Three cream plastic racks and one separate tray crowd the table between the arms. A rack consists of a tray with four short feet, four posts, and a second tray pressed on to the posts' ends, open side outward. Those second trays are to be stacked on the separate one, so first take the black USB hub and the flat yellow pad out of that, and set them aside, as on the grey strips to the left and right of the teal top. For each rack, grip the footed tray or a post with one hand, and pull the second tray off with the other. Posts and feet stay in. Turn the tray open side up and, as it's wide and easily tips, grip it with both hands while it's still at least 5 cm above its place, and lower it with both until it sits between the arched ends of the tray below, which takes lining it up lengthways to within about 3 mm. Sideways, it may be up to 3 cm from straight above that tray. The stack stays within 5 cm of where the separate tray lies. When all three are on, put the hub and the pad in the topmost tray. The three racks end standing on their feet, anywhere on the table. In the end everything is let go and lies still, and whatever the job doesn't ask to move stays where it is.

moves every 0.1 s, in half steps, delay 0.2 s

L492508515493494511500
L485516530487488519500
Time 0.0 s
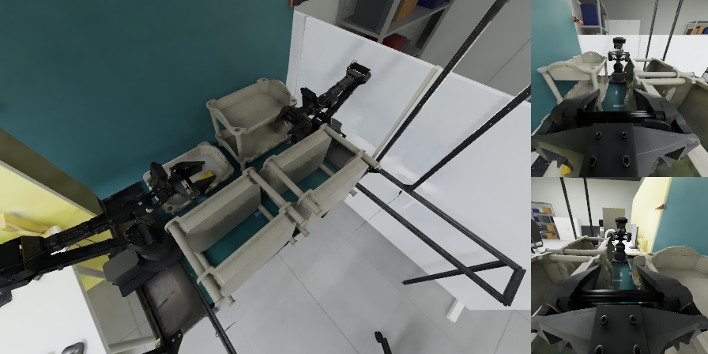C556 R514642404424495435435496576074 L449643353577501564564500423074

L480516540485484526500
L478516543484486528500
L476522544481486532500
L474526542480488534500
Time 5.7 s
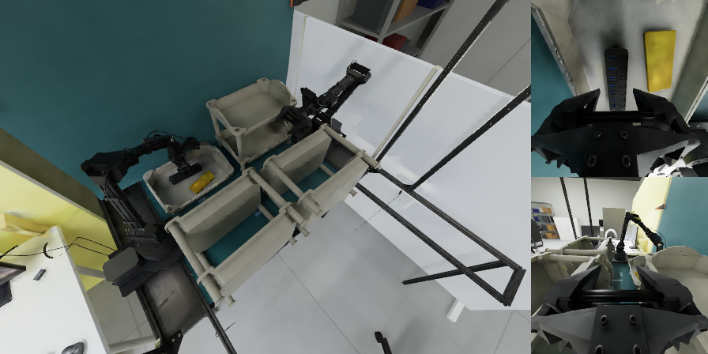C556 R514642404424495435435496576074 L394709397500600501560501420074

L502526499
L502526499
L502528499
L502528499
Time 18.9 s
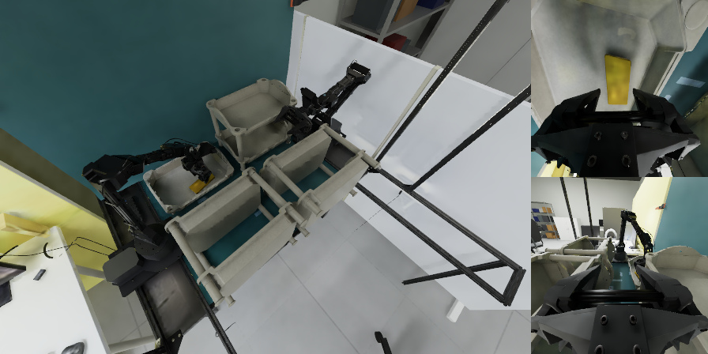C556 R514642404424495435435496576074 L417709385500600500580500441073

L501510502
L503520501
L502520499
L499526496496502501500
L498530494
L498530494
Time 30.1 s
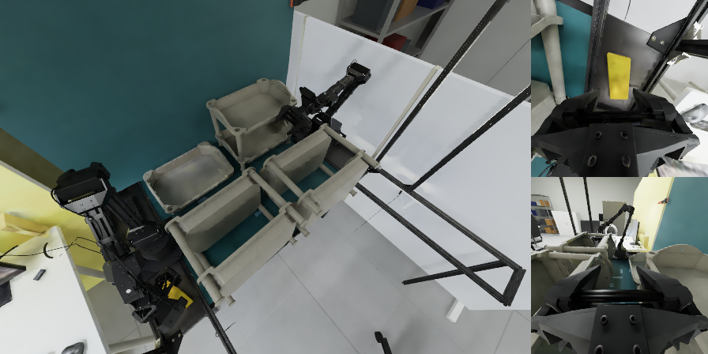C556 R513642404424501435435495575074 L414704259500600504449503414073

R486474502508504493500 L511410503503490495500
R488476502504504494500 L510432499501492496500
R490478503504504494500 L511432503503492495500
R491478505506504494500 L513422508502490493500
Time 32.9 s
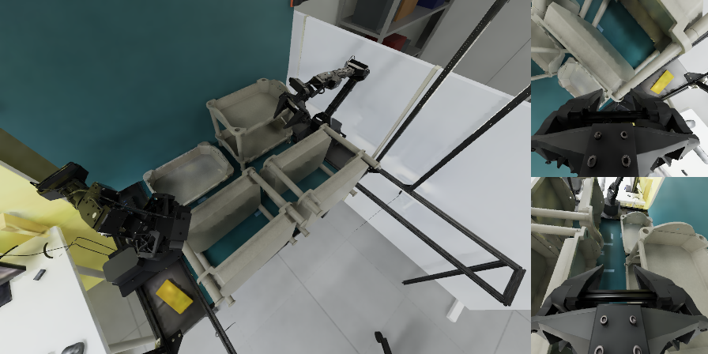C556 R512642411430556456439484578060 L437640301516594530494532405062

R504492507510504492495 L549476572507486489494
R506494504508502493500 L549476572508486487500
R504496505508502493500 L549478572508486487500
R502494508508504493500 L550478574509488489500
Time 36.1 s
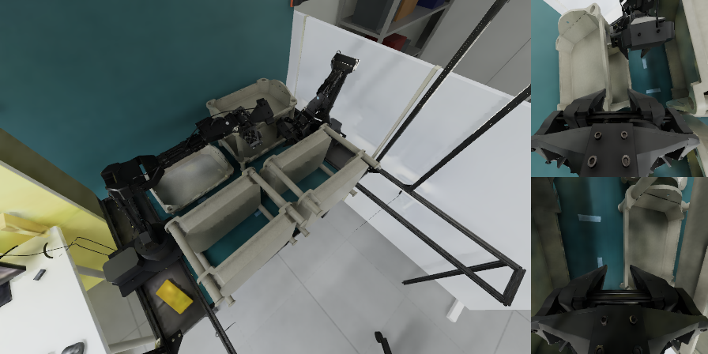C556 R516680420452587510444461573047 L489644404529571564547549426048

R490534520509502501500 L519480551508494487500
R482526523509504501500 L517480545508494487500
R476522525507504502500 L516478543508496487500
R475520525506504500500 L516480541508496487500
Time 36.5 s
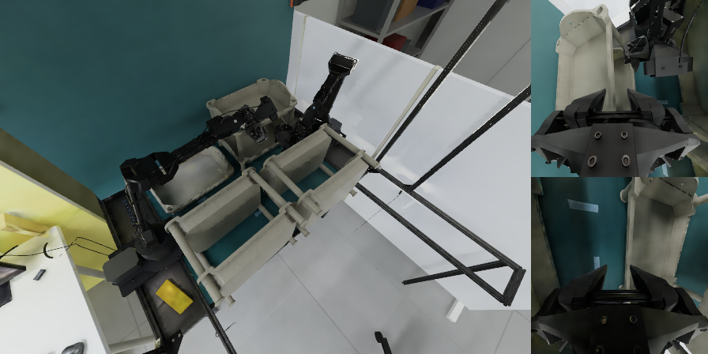C556 R515690423453587516442456569047 L493649415530568567551548429048

R476518523 L509476535507496489500
R477514520 L508470525507498489500
R480512517 L506468517506498492500
R482510516 L504464513506498492500
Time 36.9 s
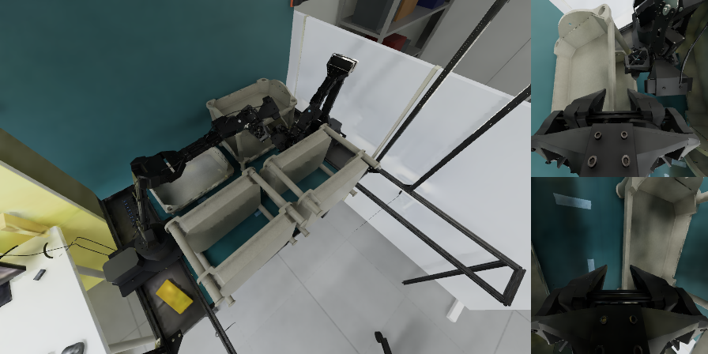C556 R511694425454587519443454568047 L495653421530567568553548430048

R485508513 L504464513508498491500
R486506515 L502464514506498492500
R488506514 L501462515506498492500
R488506514 L500464513506498492500
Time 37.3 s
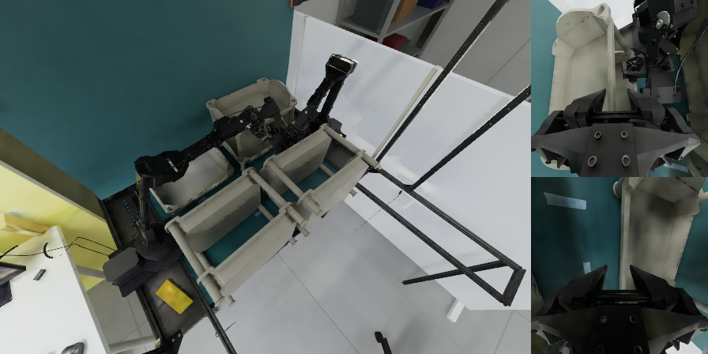C556 R508696427454587520443455568047 L497654422530567568553548430048

R491502511 L499462511506498492500
R494500508 L499458509508500493500
R498498507 L500456506508500491500
R498496507 L500456506506498492500
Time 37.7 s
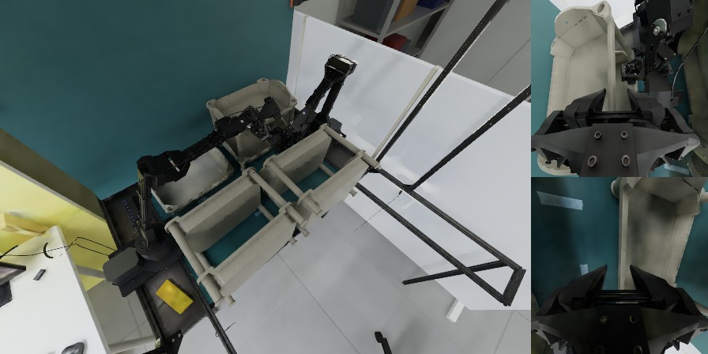C556 R506697428454587520443455568047 L497655423530567568554547430048

R500496506 L497458505506498494500
R500496506 L497458505506498494500
R500496506 L497462503506500494500
R500496506 L497470503504500494500
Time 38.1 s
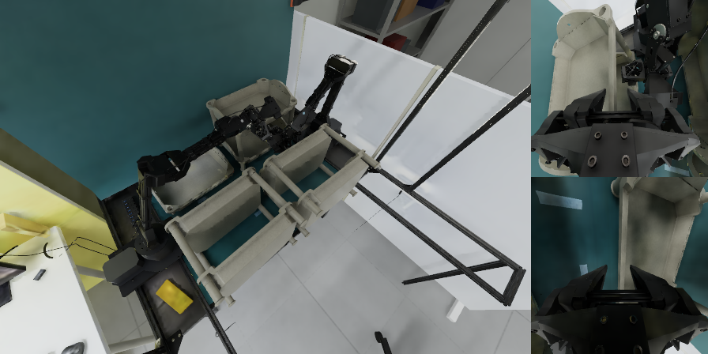C556 R506698428454587520443454568047 L497654424531566569554547430048

R499496503 L496472501
L499478498
L501486497
L501494497
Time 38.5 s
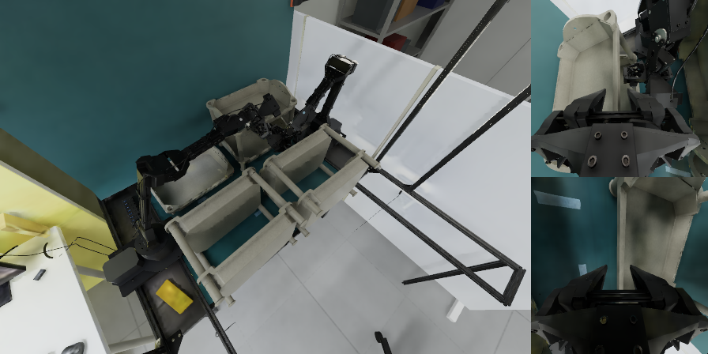C556 R506697429454586520443454568047 L497651424532564570555548431048

hold
hold
L502504499
L502504499
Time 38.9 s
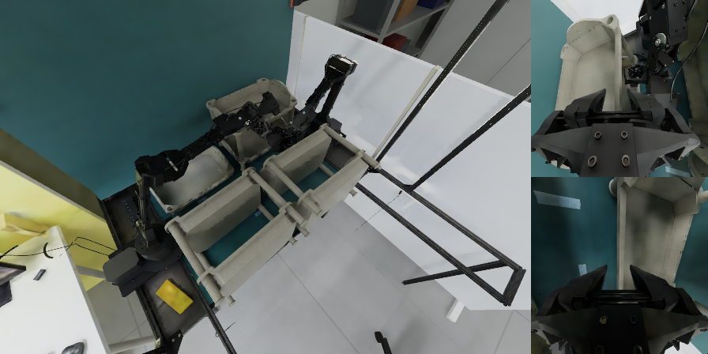C556 R506697429454586520443454568047 L497650424532563570555547432048

L502504499
L502504499
L500504500
L500504500
hold
L500504500
R492514502 L506514511
R483528506 L513522521
R485526507 L514524518
R487526506 L514528523
R487528506501502502500 L512526523
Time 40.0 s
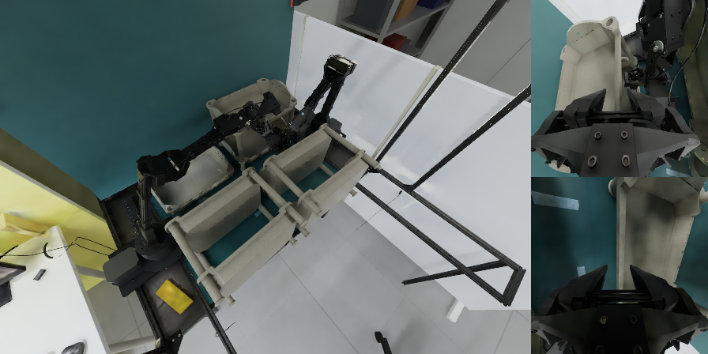C556 R505699429453586520443454568047 L498650425533563570555548432048

R487528506 L512528523
R491522505 L509522520
R494520506 L508518516
R494518506 L506518517
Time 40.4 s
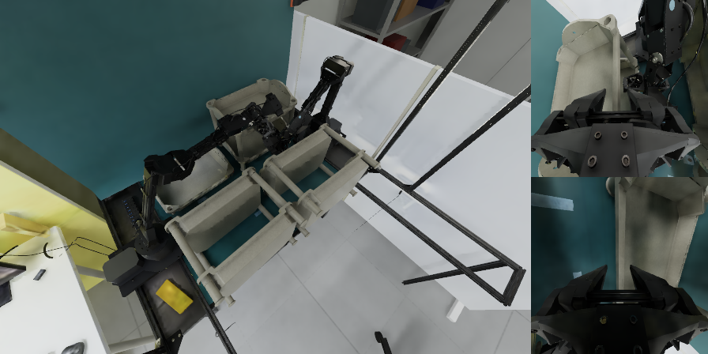C556 R502703430453586520445453569047 L500653428533563570555548431048

R494518506 L508520516
R494518506 L506522517
R494518506 L508522516
R497514505499502498485 L504518513498500501485
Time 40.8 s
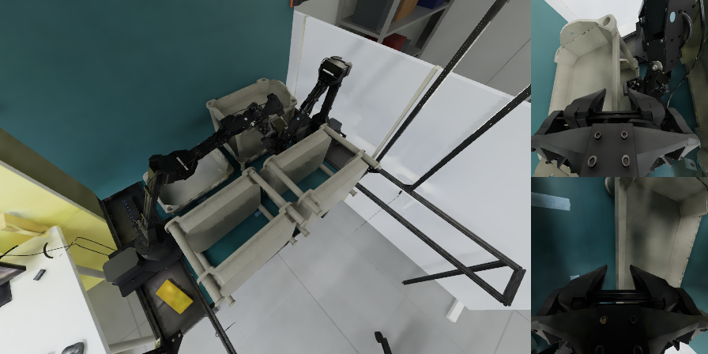C556 R501706430452586520444453569047 L501655430533563570555548431048

R501510504499502498485 L501514508498500501485
R503506501500500500491 L500510506498500501491
R503504501 L499510504
R503504501 L498510507
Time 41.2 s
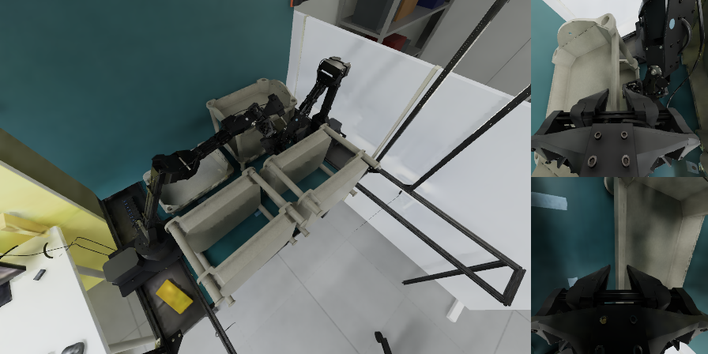C556 R500707431453586520445454569033 L502656431533563570555548431034

R503504501 L497510505
R503504501 L499508504
R502502499500500500468 L499504503500500500467
R502502499500500500468 L500502500500500500467
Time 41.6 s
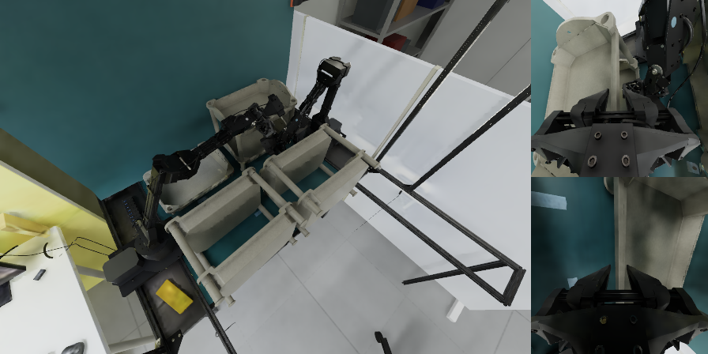C556 R500707431453586520445453569032 L502657432533564570555547431034

R500502500502500499482 L500502500500500500481
R500502500501498497490 L500504500500500500487
R500502500501498497490 L500500500500500500487
R500500500502498499490 L500500500500500500487
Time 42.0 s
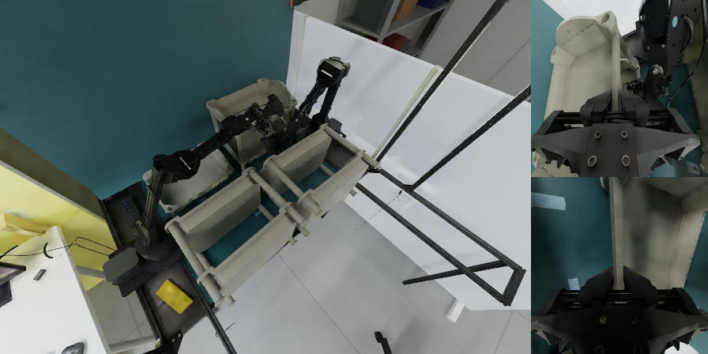C556 R500707431453586520446454570010 L502657432533564570555547431014

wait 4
R499502498 L499500503499500498490
L497498503497500497490
R499504498 L494492506494500494490
R499504498 L492486509494500494490
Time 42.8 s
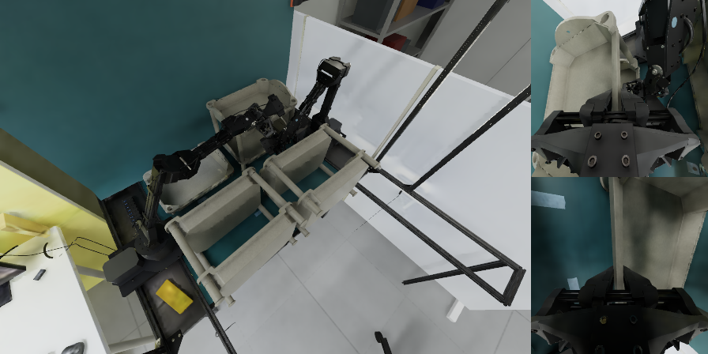C556 R500708431453586520445454570010 L502657432533564569555547431014

R501504497 L492486509494498496490
R501504497 L492480509
L489472512
L491474511
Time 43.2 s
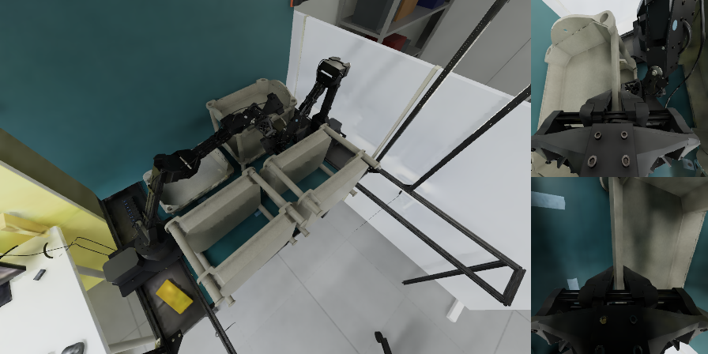C556 R500708431452586520446453570010 L502658432535566566555543428014

L489474512
R502504499499500498490 L491472511
R502504499497498497490 L489472512506498498490
L489472512508498499490
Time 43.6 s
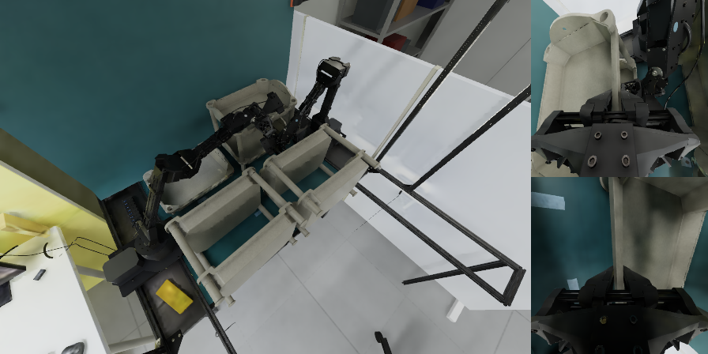C556 R500708431452586520446453570010 L502657432535567566555542428014

L491470511511498503490
R501502497497500497490 L490472509514500504490
L494472508514500504490
L494474506514500504490
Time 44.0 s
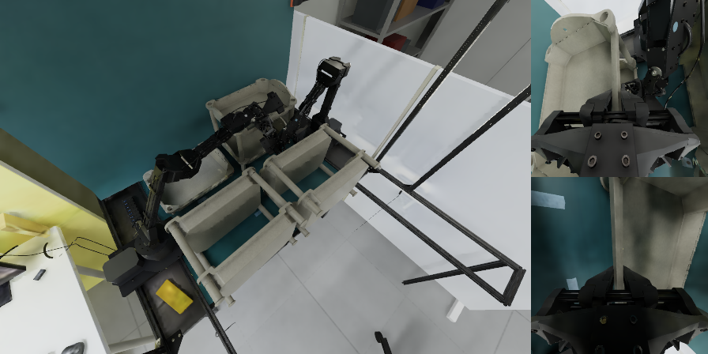C556 R500708431453586520445454569010 L502657432534566567555543429014

R501500496 L492472502512500504490
R501500496 L494476500513500506490
R501500496 L494474500509500503490
L494474500507500502490
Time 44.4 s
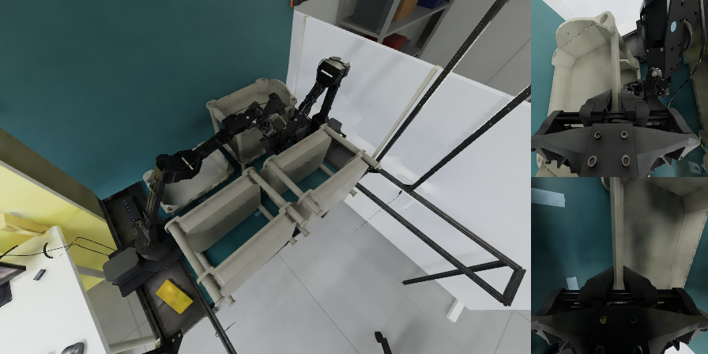C556 R500708432454587520444454569010 L502656433532564570554549432014

R501500496 L492476501
R501500496 L493474498
R501500496 L493474498
R501500496 L494476500
R501502497 L496478499
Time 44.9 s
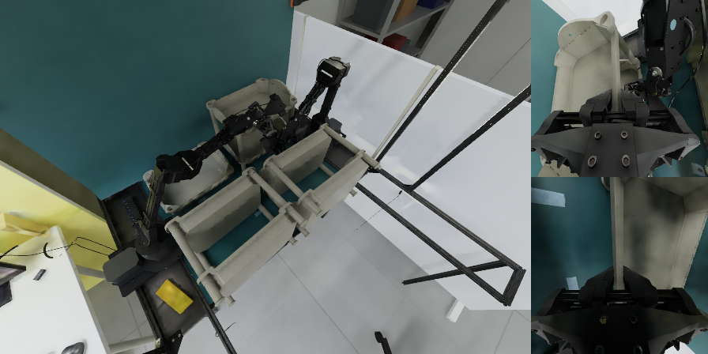C556 R500708432454587519444455569010 L502656433531563571553551432014

R501502497 L494480502
R501502497 L494480502
R501502497 L496484501
R501502497 L496486501
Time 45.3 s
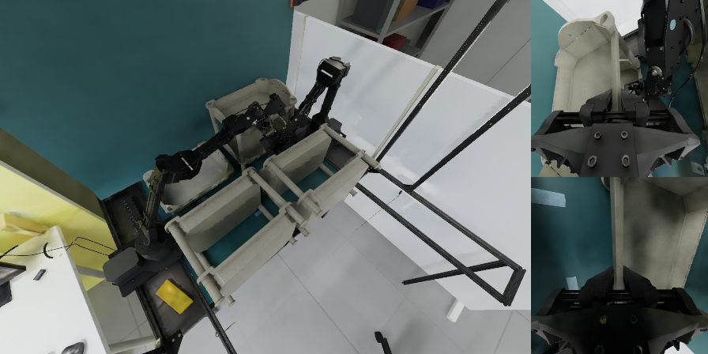C556 R500708432454587519443454569010 L502656433531563571553551432014

R501502497 L496486501
R501502497 L499488503
R501502496 L499492503
R503504497 L499492503
